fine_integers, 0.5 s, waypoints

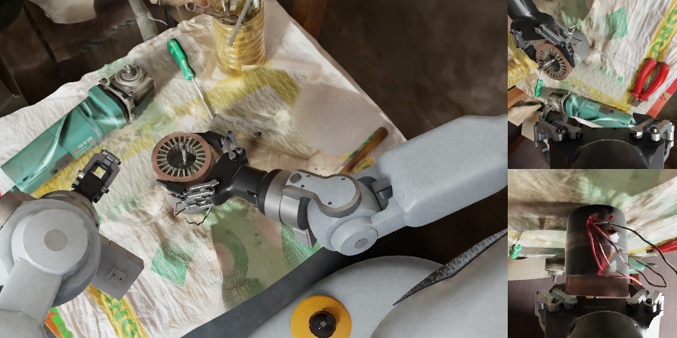R 508 46 101, 88 37 -31, -39 92 0, 92. L 486 194 198, 55 -23 -80, -21 89 -39, 101. Camera 61 227 962, 37 -27 -89, -60 -80 0
50844,4571,10054,-3764,18551,2774,9163,48592,19384,19819,-4274,25278,-4474,10052

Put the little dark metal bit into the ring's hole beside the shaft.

50260,4303,10266,-3762,18539,2775,10180,50881,11476,20908,-6463,25975,-4361,7397
